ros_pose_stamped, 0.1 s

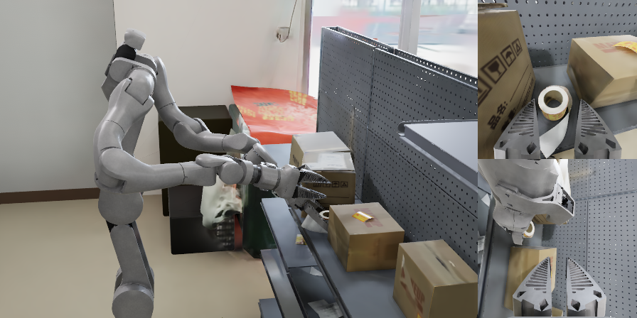R 435 -322 199, 94 17 -31, 30 6 95, 39. L 482 -227 34, 72 -17 -67, -21 -98 1, 105. Base. Camera -46 -1848 875, 13 93 -34, 99 -14 0
right_pose: {position: {x: 0.4350, y: -0.3217, z: 0.1987}, orientation: {x: 0.519, y: 0.620, z: 0.450, w: 0.378}}
right_gripper: {position: 0.0393}
left_pose: {position: {x: 0.4823, y: -0.2266, z: 0.0344}, orientation: {x: 0.910, y: -0.095, z: 0.401, w: 0.050}}
left_gripper: {position: 0.1047}
base: {forward: 0.0000, left: 0.0000, turn_left: 0.000}

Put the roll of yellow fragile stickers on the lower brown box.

right_pose: {position: {x: 0.4350, y: -0.3217, z: 0.1987}, orientation: {x: 0.518, y: 0.620, z: 0.451, w: 0.379}}
right_gripper: {position: 0.0400}
left_pose: {position: {x: 0.4885, y: -0.2223, z: 0.0330}, orientation: {x: 0.909, y: -0.095, z: 0.404, w: 0.047}}
left_gripper: {position: 0.1061}
base: {forward: 0.0000, left: -0.0001, turn_left: 0.000}
